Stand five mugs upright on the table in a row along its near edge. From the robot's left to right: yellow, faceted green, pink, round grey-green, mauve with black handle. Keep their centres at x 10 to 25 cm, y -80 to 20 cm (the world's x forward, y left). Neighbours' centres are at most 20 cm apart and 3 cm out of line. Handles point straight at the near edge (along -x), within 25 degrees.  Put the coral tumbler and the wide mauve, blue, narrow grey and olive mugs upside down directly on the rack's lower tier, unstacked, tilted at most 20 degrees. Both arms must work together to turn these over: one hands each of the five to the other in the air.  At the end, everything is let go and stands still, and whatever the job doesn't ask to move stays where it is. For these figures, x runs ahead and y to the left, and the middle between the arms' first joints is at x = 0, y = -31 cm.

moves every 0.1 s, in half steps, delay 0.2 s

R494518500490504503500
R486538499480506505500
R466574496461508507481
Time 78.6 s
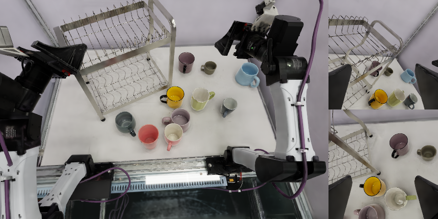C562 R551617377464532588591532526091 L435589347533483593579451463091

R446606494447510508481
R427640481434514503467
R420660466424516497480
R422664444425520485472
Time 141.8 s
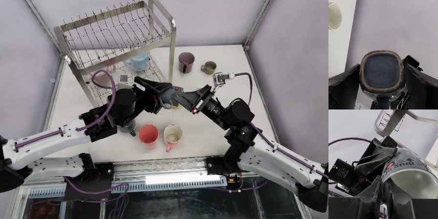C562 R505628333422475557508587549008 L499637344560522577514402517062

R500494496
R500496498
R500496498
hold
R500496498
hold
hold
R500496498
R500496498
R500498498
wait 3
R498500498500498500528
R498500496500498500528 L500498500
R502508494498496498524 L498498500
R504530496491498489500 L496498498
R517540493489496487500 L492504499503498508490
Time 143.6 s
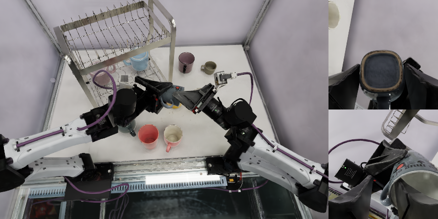C562 R506625332422470555504585552034 L499637345561521576511402519062

R527546490487496485500 L490508501505498512490
R543550489485498483500 L475520512508492527490
R549556491483500483500 L462532523513488543490
R551562514478510474500 L443556538519482571490
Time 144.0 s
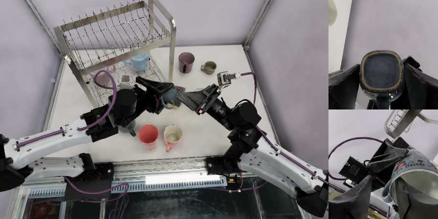C562 R509624330422469554503585553035 L501636344563520575511402518062

R550568535472520466500 L424578553523476596490
R555578580455538453500 L413592564526474614490
R560598616436554443500 L413582568528476618490
R570614641420564434500 L421572573532480620490
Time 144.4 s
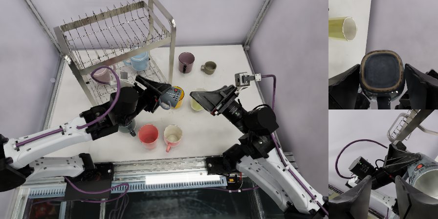C562 R521619329426467559507583556035 L496642347552530580536407511062

R576638656407566429500 L427568577532482618490
R582662656397564427500 L432570582534484621490
R588676646395562427500 L436570586534484621490
R586682624397554429500 L442558580533486606490
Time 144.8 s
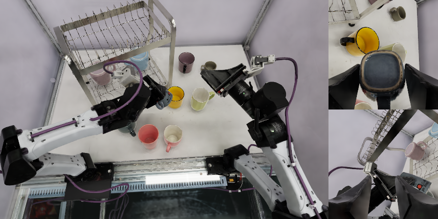C562 R530617349443494582536588532035 L489655357527541587578438504062

R587678604403548429500 L447548575530488594490
R586672588408544432495 L450530555523488570490
R587668576410540432495 L453522539518488553490
R586658564416536432500 L458514521510490535490
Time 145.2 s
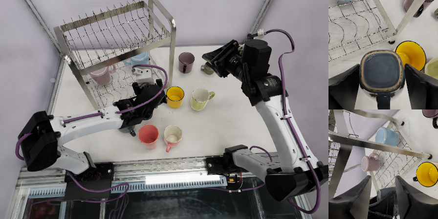C562 R536631376468539586560579487035 L486667367507539592598482500062

R586654560420534432500 L463510510506490522490
R585658554422532435500 L466506506503490516490
R585658548424532437500 L468506504503490512490
R587658542428532441500 L468508504503490512490
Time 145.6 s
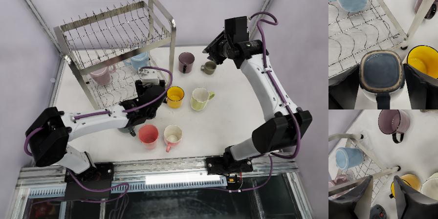C562 R542646397492566575571556458031 L485669370502535594600496500062

R590656538432532441500 L468508504503490512490
R592658530438534444500 L468508504501490512490
R592656526442534446500 L468510502501490512490
R590644510447530452500 L470510502501492510490
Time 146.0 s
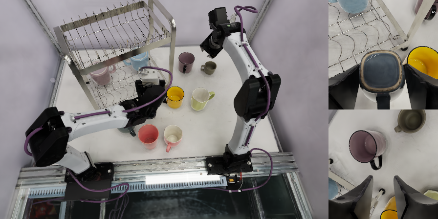C562 R547664416515579559573532439031 L484669370501535594600496500062

R584630498451528457500 L478508498499494508490
R574598473456520465500 L488502499
R561570460462514471500 L498494500
R550546441464510475500 L500494500
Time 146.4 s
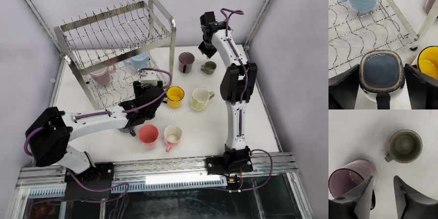C562 R552683431531582548568516429031 L481671370496534594600501504062

R546532437467508478500 L502494500
R545532433467508480500 L502494500
R545538431465508480500 L502496500
R543538431465506480500 L502494500
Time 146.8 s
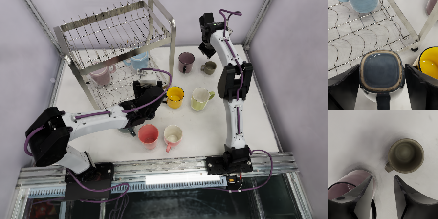C562 R554686433534582547567514427031 L480670370495534594600501504062

R543538431465506480500 L502494500
R541538433465506480500 L502494500
R534534436467504484500 L504494500
R524530444471502488500 L504492500
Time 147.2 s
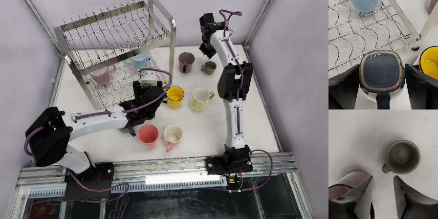C562 R556686432537581545566511425031 L480671370495535594600502504062

R513526453474500492500 L504492500
R506522464480500495500 L504492500
R502514474486498497500 L504492500
R499504486492498499500 L502494500
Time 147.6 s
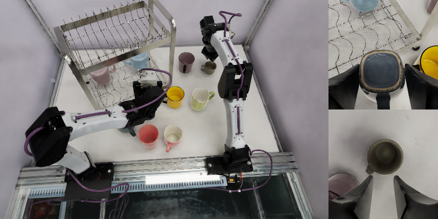C562 R559689427542583537564501424031 L480671370495535594600502504062

R496496494 L502496500
R496494500
R496492506
R495492508
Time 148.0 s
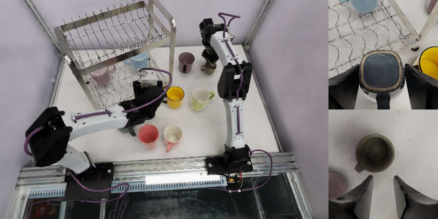C562 R560691424544584531564495424031 L480670370495535594600502504062

R495492508
R495492508
R496494506
R496496506
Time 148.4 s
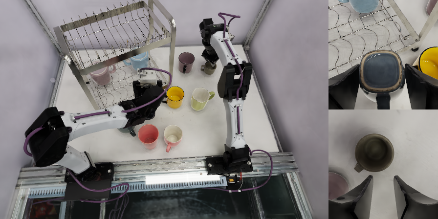C562 R560691424544584532564495424031 L480670370495534594600502504062

R496498504
R496498504
hold
hold
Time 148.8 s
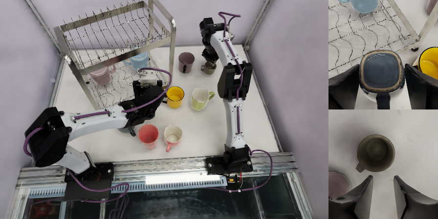C562 R560690425543584532565496424031 L480670370495534594600502504062

R503502508504498502500 L503496508504502500490
R509504513504496502500 L505490514508502499490
R523514516506496502500 L506486528514502499490
R539524513 L505484538520502499490
R548536507 L503490548524500504490
R547526509508502503500 L502504552526500508490
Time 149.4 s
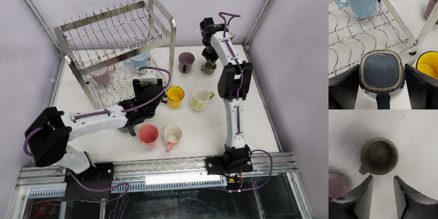C562 R561692426543584534566497425031 L481667372496531595600499504062

R529524510512502503500 L501522550523500514490
R513518511514502503500 L499530546523502516490
R501510512516500503500 L497522546523502514490
R497506512516500503500 L497512546525502512490
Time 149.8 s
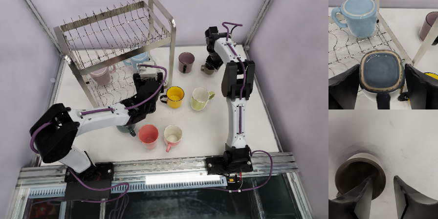C562 R568704425544585529565492424031 L481663380496518598600498505062

R499498508514500503500 L496508552527504510490
R500490506512500503500 L496512554529504512490
R500480502510500503500 L492526560525506512490
R500474496506500502500 L489536565521506513490
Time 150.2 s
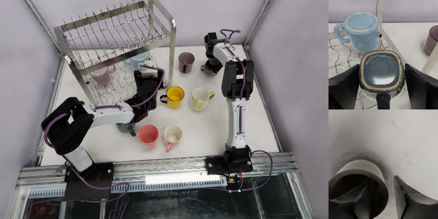C562 R568711425544585530565494424031 L480663387494506600600501506062

R500472494504500502470 L489556565507506511490
R500472494504500502470 L491570566497506508490
R501474490502500502482 L500570556484506503490
R503492480496500500487 L505570546476506498490
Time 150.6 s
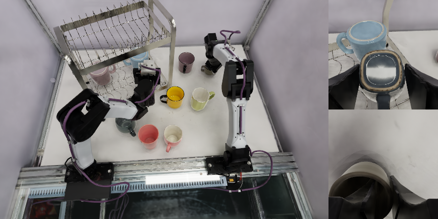C562 R568711427543584533565496424017 L476669397491500600599506509062

R504482478494500500487 L508568533468508496490
R503468480494500500487 L508572525462508495490
R503444484 L507578521456508497490
R503426486 L503574518454508497490
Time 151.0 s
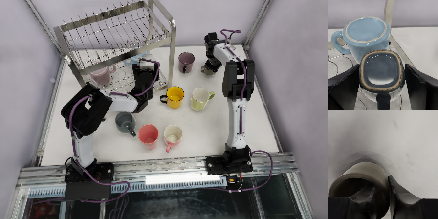C562 R568710425543584532565496424014 L475673405491507599600505509062

R500416498 L501562518458508497490
R500414506508500503490 L499554518462508495490
R499430508510500503490 L499550514472506496490
R499446508510500503490 L501546512480504497490
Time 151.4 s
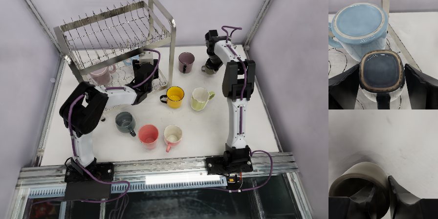C562 R568706424544585529565492424014 L474678410494524597600503506062

R500454506510502503490 L504546506486504499490
R499454508512502503490 L504546504492502499490
R499452510512502501490 L504544502492502501490
R501454510512502501490 L502542502494502502490
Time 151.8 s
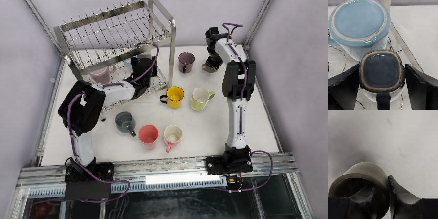C562 R568704424543585529565492425014 L473679412495530595600501505062

R501454510512502501490 L502538500494502502490
R501454510512502501490 L502536500
R501454510512502501490 L502536500
R501458510510500501490 L502536500
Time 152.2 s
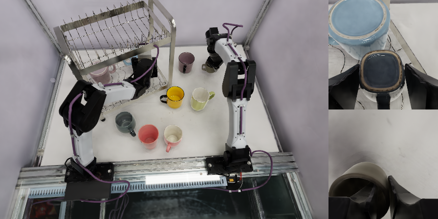C562 R568703424543585529565492425014 L474681412495531595600502505062

R501468508508500501490 L502536500
R502488502 L502532500
R502508498 L502520500
R502516496 L500506500
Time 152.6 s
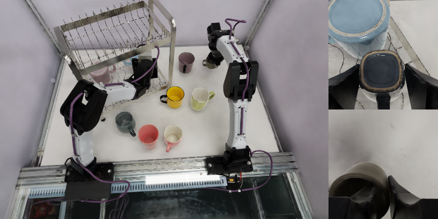C562 R568696426543584534565498424014 L474683412495533594600502504062

R502518496
R502518496
R502516496
R502516496
R502516496
R502516496
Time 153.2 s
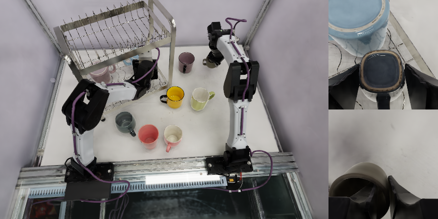C562 R568696426543584535565498424014 L474685412496534594600503504062

R500516496
R500514496
R500512498
R500510500
